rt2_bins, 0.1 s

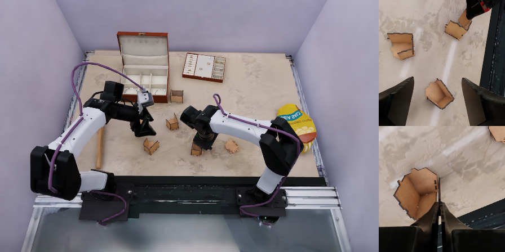R 183 -71 64, 20 -14 -97, -49 -87 2, 2. L 233 135 151, 13 -84 -52, -93 -28 22, 69. Camera -193 -7 960, 47 0 -88, 3 -100 2

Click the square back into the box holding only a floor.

0 128 128 128 128 128 128 255 128 128 128 128 128 128 53
